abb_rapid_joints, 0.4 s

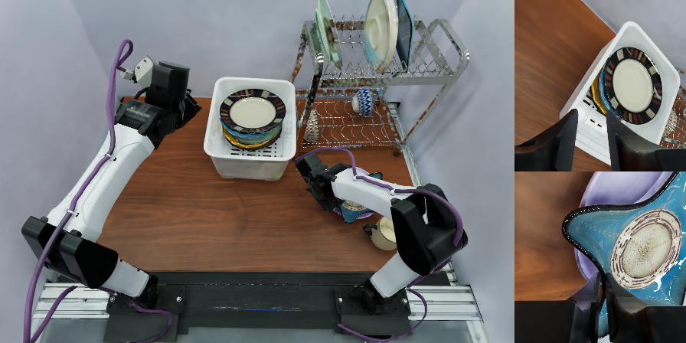R joints 31 95 55 -40 29 -4, 277 -239 55, 37 -34 -87, 44 -76 48, 6. L joints -21 88 94 -44 -26 -54, 413 198 320, 82 16 -55, 46 -74 49, 30. Camera -114 27 875, 52 -2 -85, 0 -100 2
T_ROB_R: MoveAbsJ [30.9,94.9,55.0,-40.0,28.7,-3.9], vmax, fine, tool0;
T_ROB_R: g_MoveTo 6.0;
T_ROB_L: MoveAbsJ [-21.4,87.7,94.4,-43.9,-26.5,-54.1], vmax, fine, tool0;
T_ROB_L: g_MoveTo 30.2;

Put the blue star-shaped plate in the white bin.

T_ROB_R: MoveAbsJ [31.4,91.1,60.2,-47.2,30.5,-3.6], vmax, fine, tool0;
T_ROB_R: g_MoveTo 0.0;
T_ROB_L: g_MoveTo 30.0;
